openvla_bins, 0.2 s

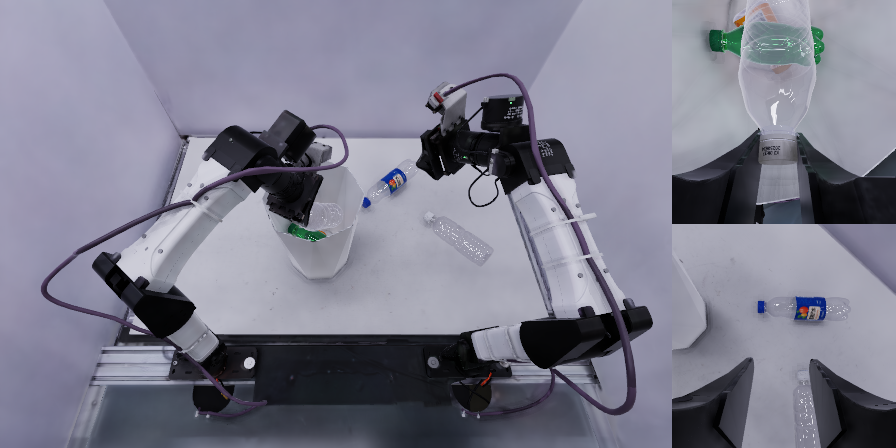R 197 -146 682, -50 -31 81, 75 -63 23, 48. L -77 -13 679, 27 22 94, 88 34 -33, 28. Camera 854, 0 -51 -86

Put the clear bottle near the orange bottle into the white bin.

128 128 128 128 128 128 131 129 131 131 128 128 131 0
